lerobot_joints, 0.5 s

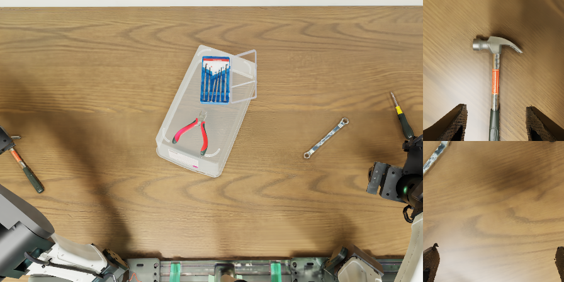R joints -38 57 42 -50 -12 -24, 201 -368 135, 44 -10 -89, -21 -98 0, 91. L joints 44 102 75 -44 2 5, 284 533 106, 25 21 -95, 64 -76 0, 46. Camera 26 35 898, 32 -1 -95, -1 -100 0
{"right_j1.pos": -37.8, "right_j2.pos": 57.1, "right_j3.pos": 42.1, "right_j4.pos": -49.8, "right_j5.pos": -11.9, "right_j6.pos": -24.0, "right_grip.pos": 97, "left_j1.pos": 44.0, "left_j2.pos": 101.8, "left_j3.pos": 75.4, "left_j4.pos": -43.6, "left_j5.pos": 1.8, "left_j6.pos": 4.7, "left_grip.pos": 49}

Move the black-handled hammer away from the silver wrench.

{"done": true}
